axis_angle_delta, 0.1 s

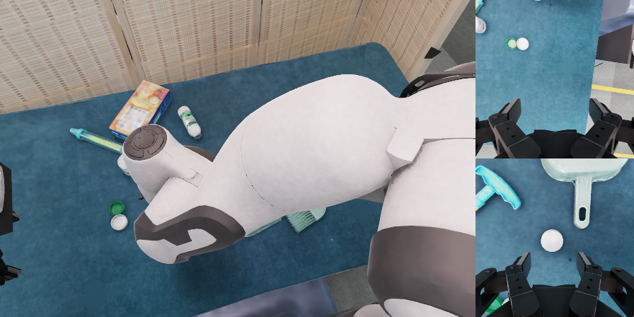R 395 98 83, 0 1 -100, -98 -20 0, 58. L 342 346 309, 0 -2 -100, -100 -1 0, 85. Camera 95 51 840, 46 -16 -87, -33 -95 0

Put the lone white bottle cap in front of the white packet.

right position: 0.3 -0.4 0.0; rotation: -0.98 -0.17 -0.08 0.3; gripper: 5.8
left position: 0.0 0.0 0.0
